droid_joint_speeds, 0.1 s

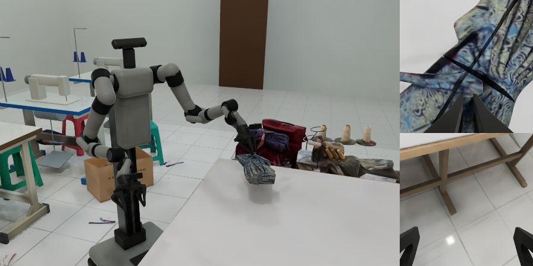R joints 28 23 7 -134 4 51 -2, 486 -280 150, 76 -10 -64, 3 -98 18, 89. L joints -11 20 7 -112 17 74 -10, 626 272 279, 68 -9 -73, -11 -99 2, 9. Torso joints 680. Base. Camera 1611 -894 922, -71 61 -34, 65 76 0

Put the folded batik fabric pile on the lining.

[0.00, 0.00, 0.00, 0.00, 0.00, 0.00, 0.00, 0.01, -0.11, -0.19, -0.30, 0.17, -0.08, -0.04, 0.09, 1.00, 0.000, 0.000, 0.000, 0.00]
